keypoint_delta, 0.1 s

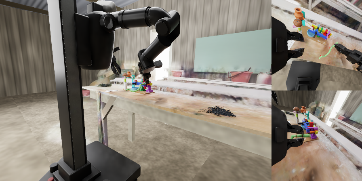R 88 142 1154, 10 61 79, 34 72 -60, 16. L -155 73 1260, 48 87 9, -43 33 -84, 30. Camera 258, 0 18 98, 100 0 0

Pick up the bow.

R485503497508500497497478517 L506510486492504501498500507
